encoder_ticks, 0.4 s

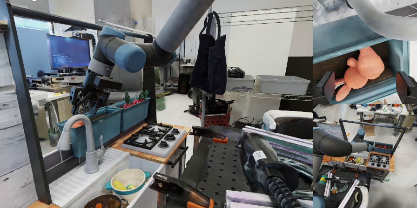R joints -201 -43 85 -149 -72 -186, 789 -73 313, 37 20 -91, 15 95 27, 62. Camera 274 355 502, 45 -86 -25, -89 -46 0
-237,1559,3019,350,1233,-71,62

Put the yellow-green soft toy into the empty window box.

-295,1461,3100,382,1250,-129,62
